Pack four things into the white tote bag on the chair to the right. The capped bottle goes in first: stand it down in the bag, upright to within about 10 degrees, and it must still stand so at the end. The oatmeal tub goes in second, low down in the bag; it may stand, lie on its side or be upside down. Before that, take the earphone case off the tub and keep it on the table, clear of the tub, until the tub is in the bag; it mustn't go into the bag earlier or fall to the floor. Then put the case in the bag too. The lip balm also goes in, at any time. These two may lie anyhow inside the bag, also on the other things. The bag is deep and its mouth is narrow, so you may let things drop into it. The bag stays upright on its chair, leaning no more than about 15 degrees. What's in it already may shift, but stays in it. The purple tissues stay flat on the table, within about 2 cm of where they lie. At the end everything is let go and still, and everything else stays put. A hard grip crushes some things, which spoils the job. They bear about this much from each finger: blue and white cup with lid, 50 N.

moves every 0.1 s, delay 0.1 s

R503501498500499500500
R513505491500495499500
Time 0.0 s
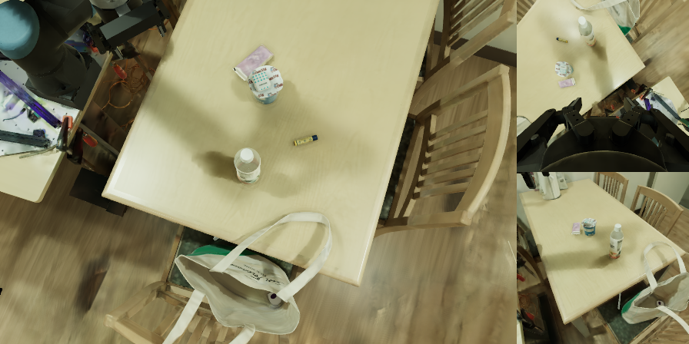C578 R443680353502600500414502448085

R526511480499490497500
R543519467499483495500
R558528455498477493500
R571538445497471491500
R580548437496466490500
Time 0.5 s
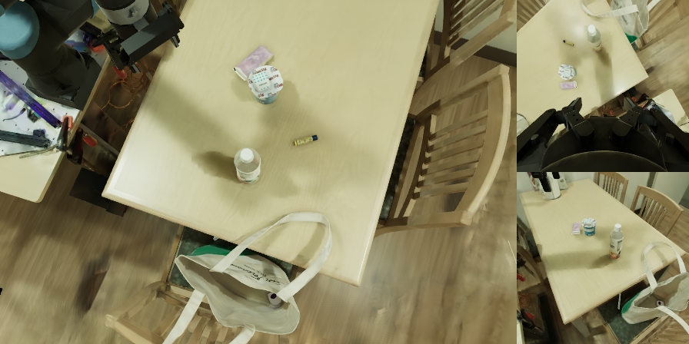C578 R454685344507600499423505436085

R584557432494463489500
R585564431493461489500
R581570432492460489500
R575572436491461490500
R566572443491464491500
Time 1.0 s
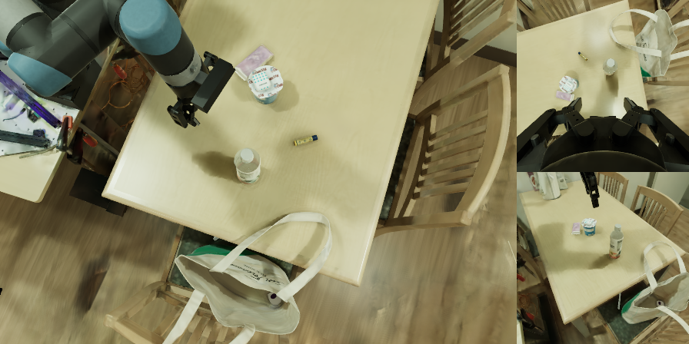C578 R479702324519598497454506411085

R556567451491468492500
R544558461492473493500
R531544472494480495500
R519529482496487497500
R511517490498493498500
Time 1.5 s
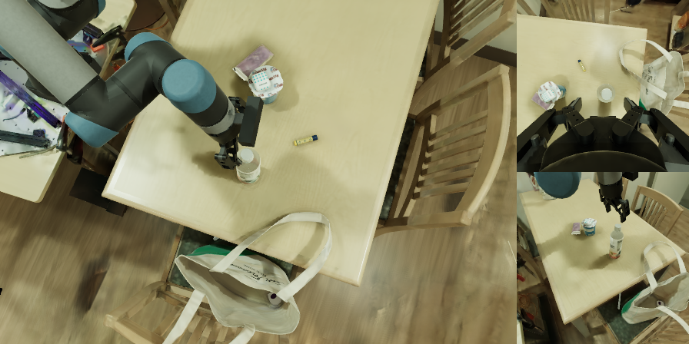C578 R493719312527596496482501402085

R505509495499497499500
R502505498
R501503499
R500503499
R500502500
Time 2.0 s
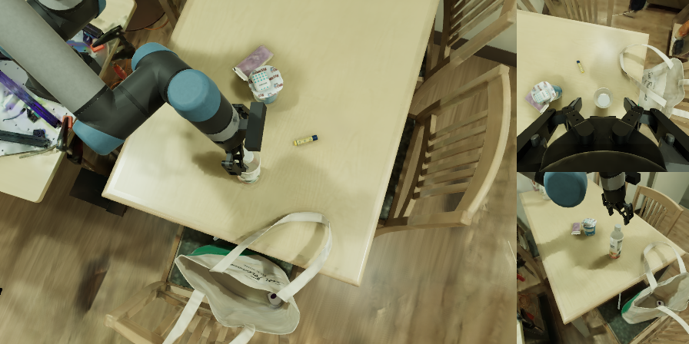C578 R495721311528596496485500401085

hold
hold
hold
hold
R499505500500500500470
R499510500500500500470
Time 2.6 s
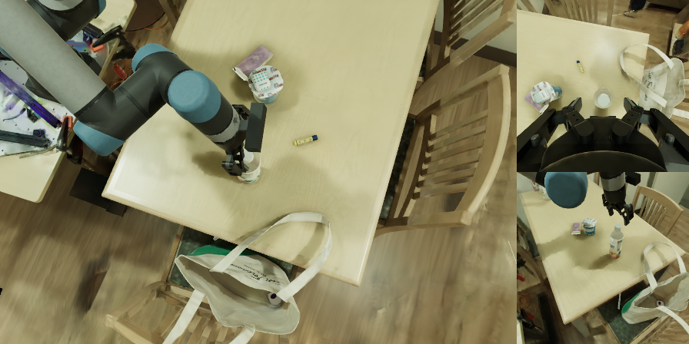C578 R495721310528596496485500401085

R499515499500500500470
R499518499
R500518499500500500477
R500517499500500500491
R500513499
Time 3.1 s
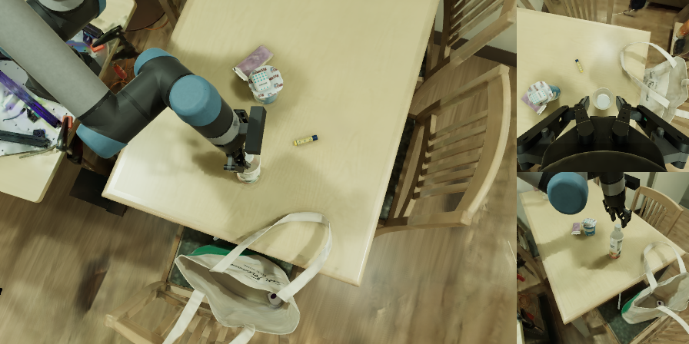C578 R495726310528596496485500401055

R500511500
R499508500
R499505500
R499503500500499500460
R499502500500499500460
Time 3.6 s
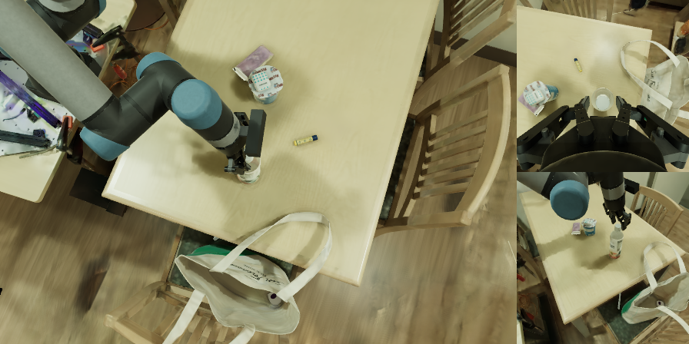C578 R495728310528596496485500401055

R500502500500500500460
hold
R500501501500500500460
R500500501500500500466
R500500501500500501472
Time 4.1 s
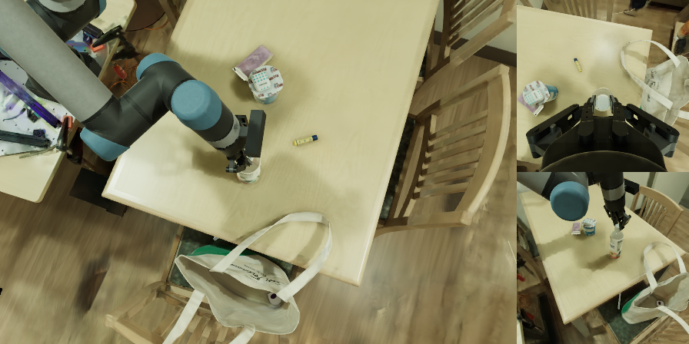C578 R495729310528596496485500401029

R500500501500500501472
R500500501500500501472
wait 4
R500495500
R500489500
R500483500
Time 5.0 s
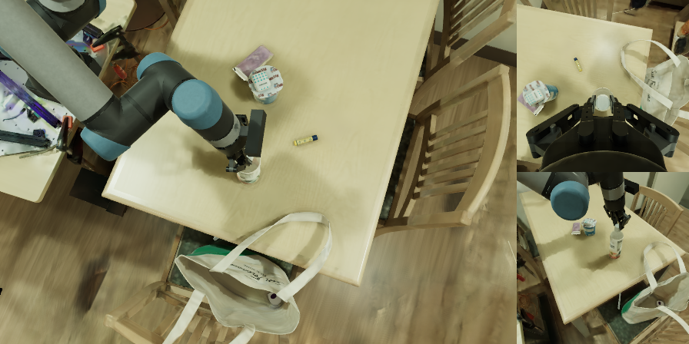C578 R494729310528596496485500401029

R500478500
R501475499
R501473499
R501472498
R501471498
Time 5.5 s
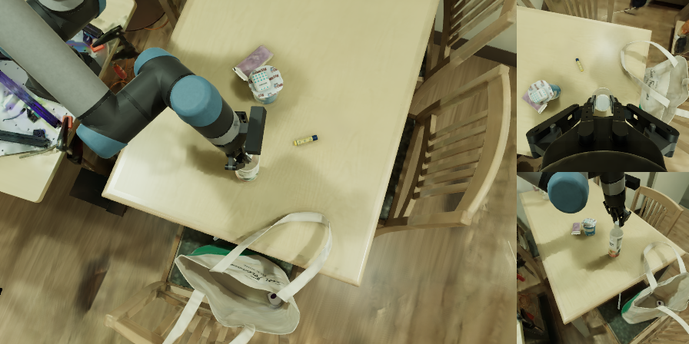C578 R494723310527596496485501401029

R501476498
R501482498
R501487498
R502491498
R502493498
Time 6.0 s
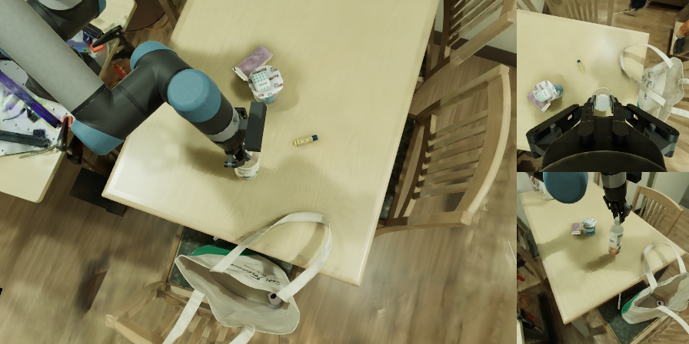C578 R494719310527596497485501401029

R502494498
R501494499
R501496499
R500497500
hold
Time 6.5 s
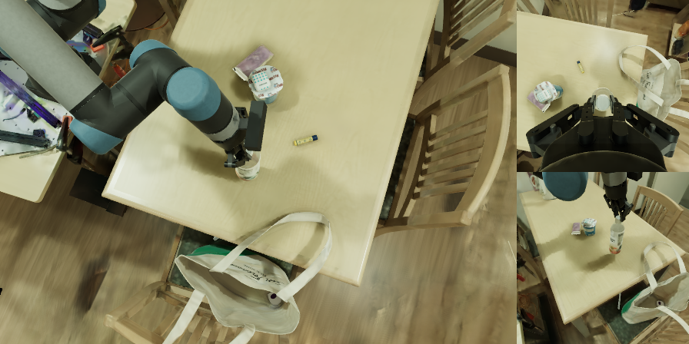C578 R494717310528596496485500401029

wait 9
R500501499
R501501494500497500490
R503499488500495501490
R505498479499491502490
R507495470499487503490
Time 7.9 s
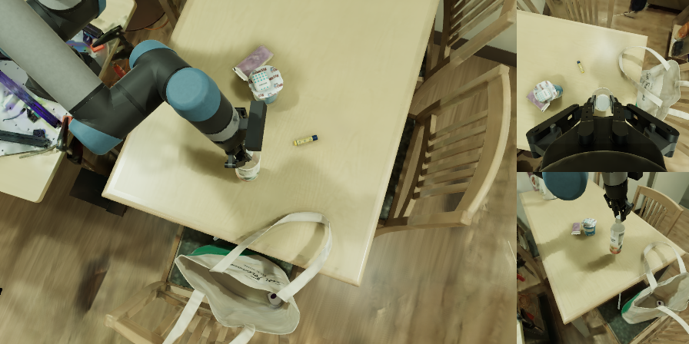C578 R495717309527596496488500401029

R509494460498483504490
R509492452498480505490
R509491444498476505490
R508490438499473506490
R506490432499470506490
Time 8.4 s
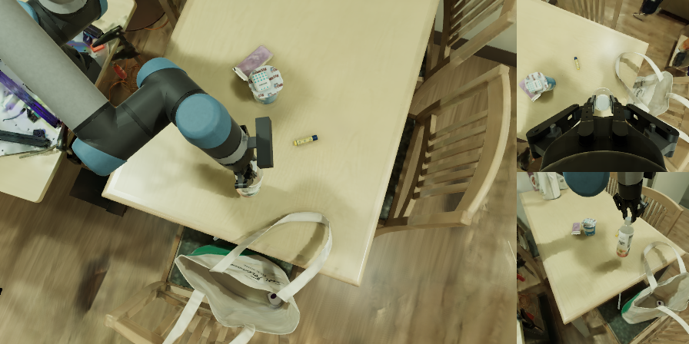C578 R497715296523597499508498400029

R504489428500468505490
R501489425500466505490
R498489423501465504490
R495489422501464504490
R491490422502463503490
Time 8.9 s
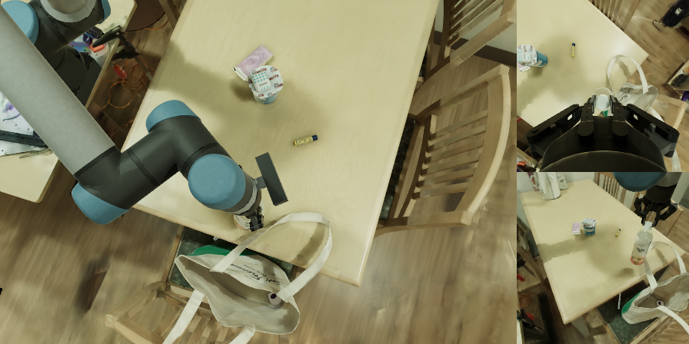C578 R498712275516598506542499409029

R488490423503462502490
R484491425503462501490
R480492428504463500490
R478493432504464499490
R475493436505465498490
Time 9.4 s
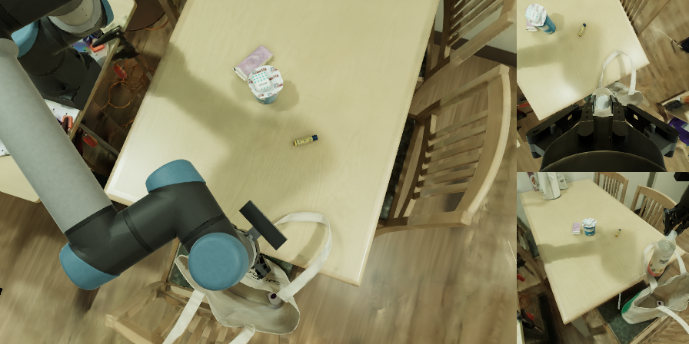C578 R493709253511598515573502432029

R474494441505467497490
R474495446505469497490
R474496452505472496490
R475497457505474496490
R477497463505478496490
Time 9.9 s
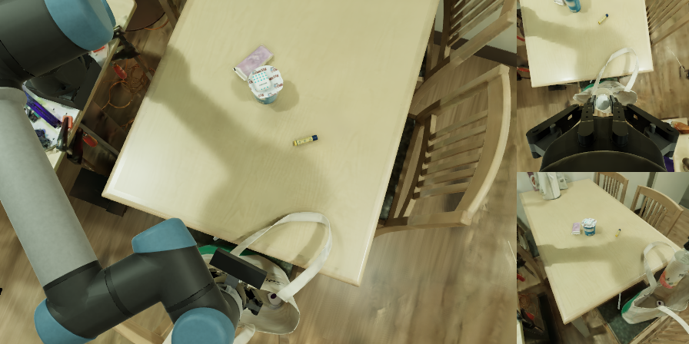C578 R486708237507597523592503460029

R480498470504481496490
R483499476503485497490
R488499483502489498490
R492500488502493498490
R495500492501496499490
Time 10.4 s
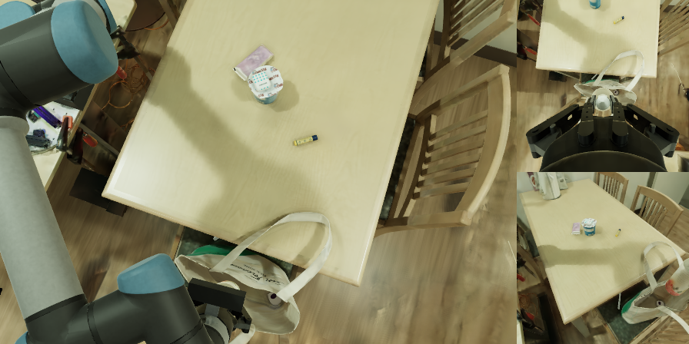C578 R481707230506596527597501476029

R497501495
R498501497
R499501497
R499501498
hold
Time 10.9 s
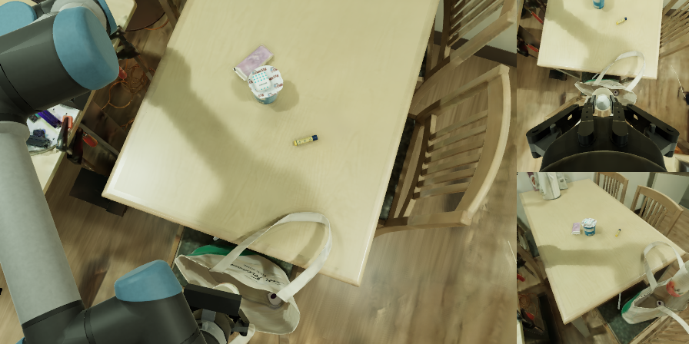C578 R480707229506596528598500478029

hold
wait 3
R500505501
R500511501
R500517501
R500520501
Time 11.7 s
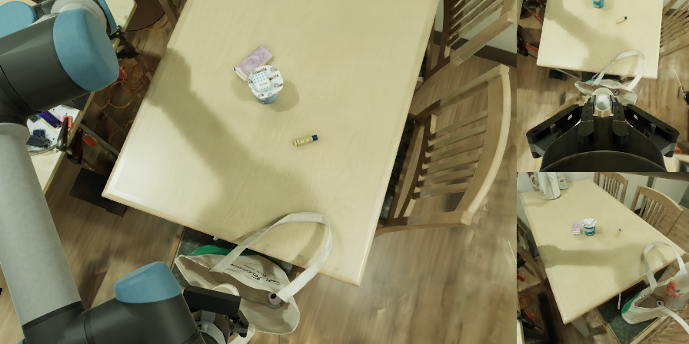C578 R480709229506596528598500478029

R500522502
R499524502
R499525502
R499525502
R499525502
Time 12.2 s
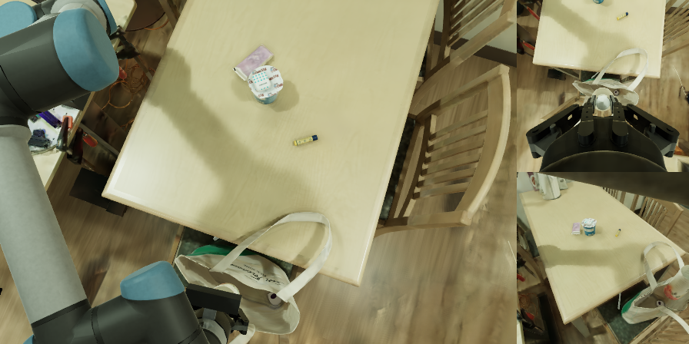C578 R480715229506596528598500478029

R499526502
R499526502
R499525502
R499526502
R499526502
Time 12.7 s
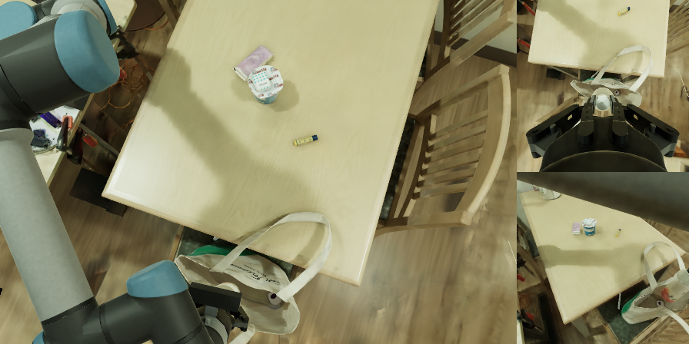C578 R479722229506596528598500478029

R499526502
R499525502
R499526502
R499526502
R499526502
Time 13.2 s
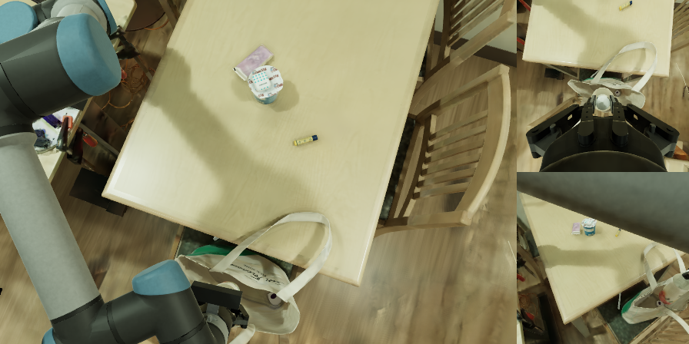C578 R479729229506596528598500478029

R499525502
R499526502
R499526502
R499527502
R499525502
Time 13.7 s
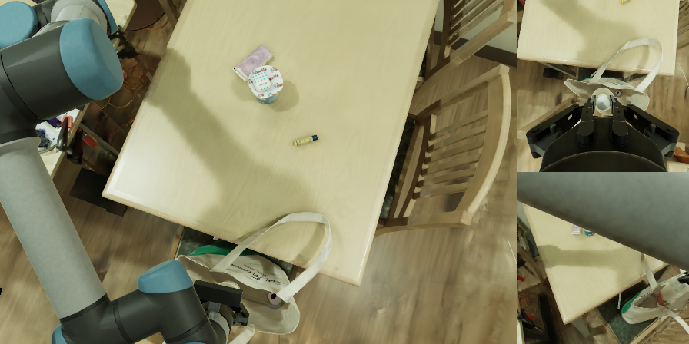C578 R479736230506596528598500478029

R499526502
R498526502
R498526502
R498525502
R499525502
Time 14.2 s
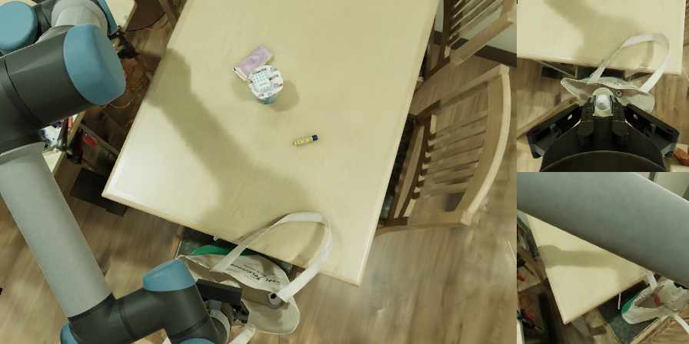C578 R479743230506596528598500478029

R499526502
R499526503
R499526503
R499526503
R499526503
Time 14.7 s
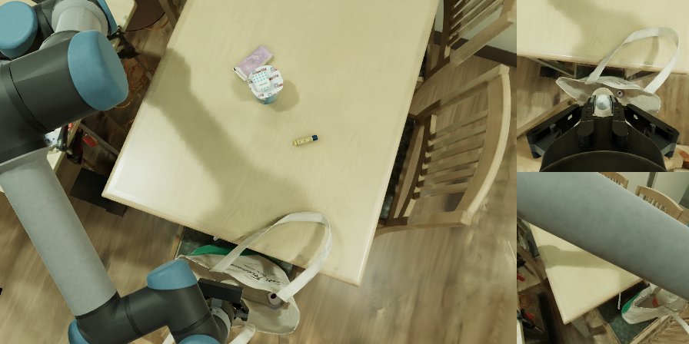C578 R479750230506596528597500478029

R499526503
R499525504
R499525504
R499526504
R499526505
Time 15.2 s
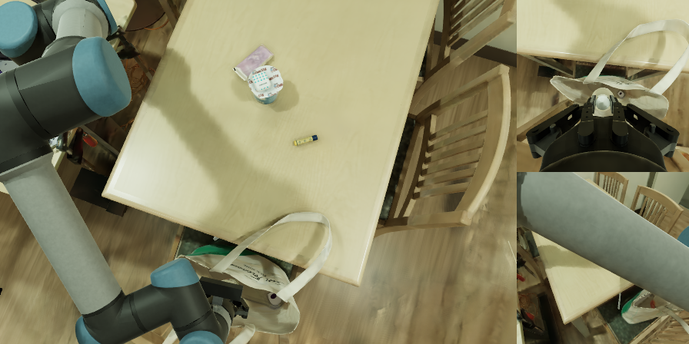C578 R479757231506596528597500478029

R499525505
R499526505
R499526506
R499526506
R500525506
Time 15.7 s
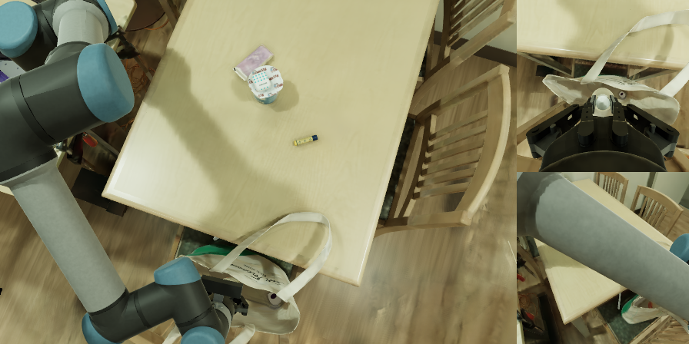C578 R478764231506596528597500478029

R500525507
R500525507
R500526508
R500525508
R500525508
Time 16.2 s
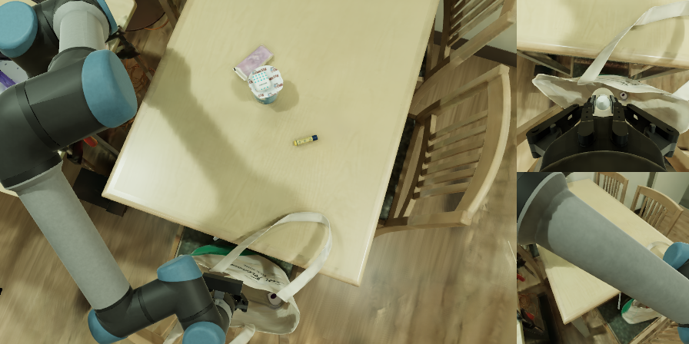C578 R478771233506596528597500478029

R500525508
R500525508
R500524508
R500525508
R500525509
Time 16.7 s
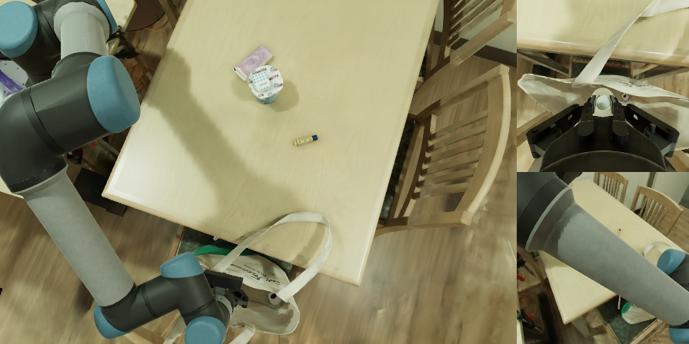C578 R478778234506596528597500478029

R500526509
R500525509
R500525508
R500525508
R500525508
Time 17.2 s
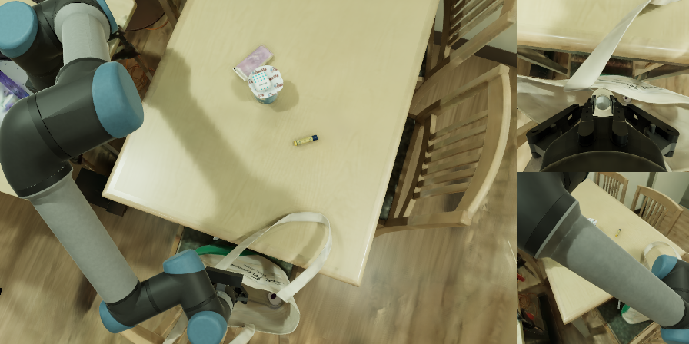C578 R478785236506596528597500478029

R500524508
R500525509
R500525509
R501525509
R501524509
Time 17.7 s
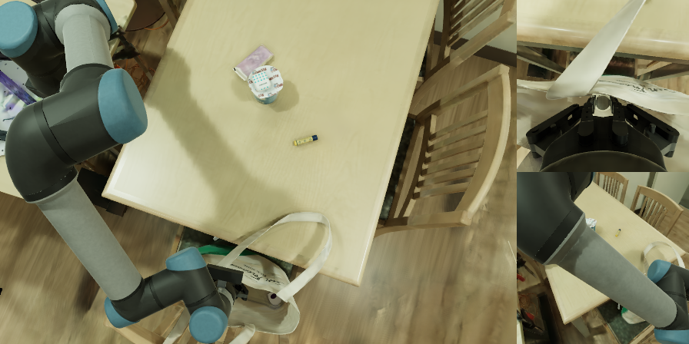C578 R478792238506596528597500478029

R501524508
R500525508
R500522508
R500520507
R500517507
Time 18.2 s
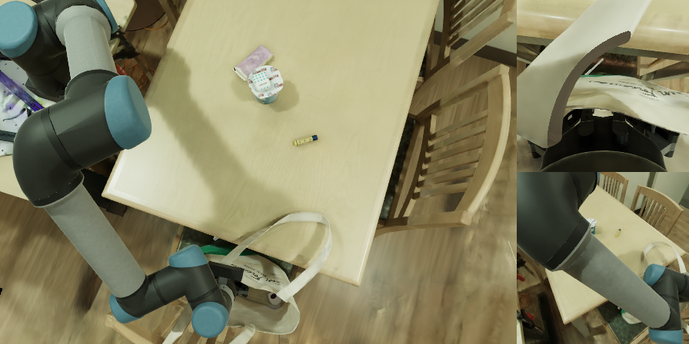C578 R478799239506596528597500478029

R500514506
R500511505
R500507505500500500517
R500505504500500500517
R501503504500500500517
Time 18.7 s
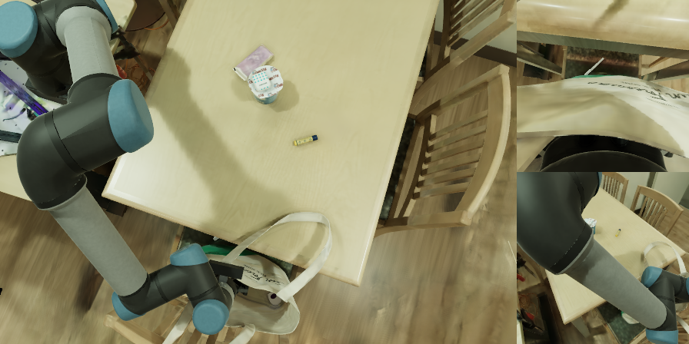C578 R477802240506596527597500478029

R501502503500500500517
R501502503501500500517
R500502503
R500501502
hold
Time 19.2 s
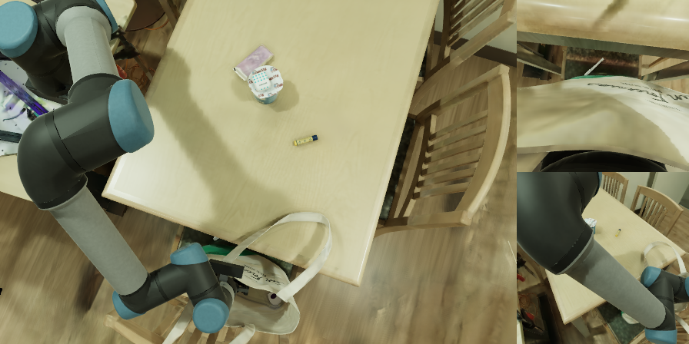C578 R478802240507596528597500477045

hold
hold
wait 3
R500494497
R501488496
R501482495
